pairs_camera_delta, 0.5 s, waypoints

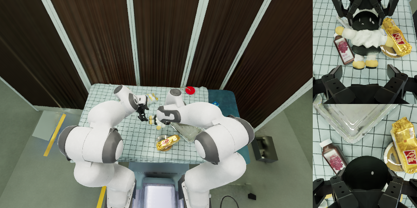R 78 113 1211, -10 56 82, -2 83 -56, 68. L -64 77 1172, 48 50 72, -2 83 -56, 85. Camera 1224, 2 -55 -83

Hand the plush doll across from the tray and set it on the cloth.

R: position x=+0 y=-1 z=-1 rotation rx=+0.1 ry=+0.1 rz=+0.1 grip=-40 | L: position x=+33 y=+44 z=+54 rotation rx=+0.2 ry=-1.0 rz=-2.6
